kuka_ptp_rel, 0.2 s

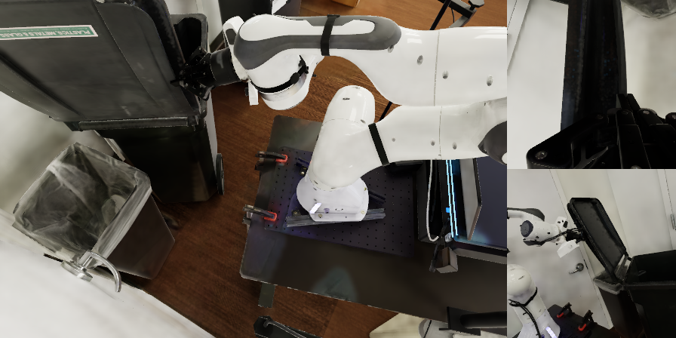R joints -9 -59 8 -174 95 167 -111, 54 407 407, -11 91 -41, -94 -23 -25, 3. Camera -434 118 998, 44 10 -89, 19 -98 -1

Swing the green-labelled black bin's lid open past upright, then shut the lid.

PTP_REL {A1 -2.98, A2 3.20, A3 -6.21, A4 2.98, A5 -7.82, A6 -5.68, A7 4.65}
GRIP(0.0)
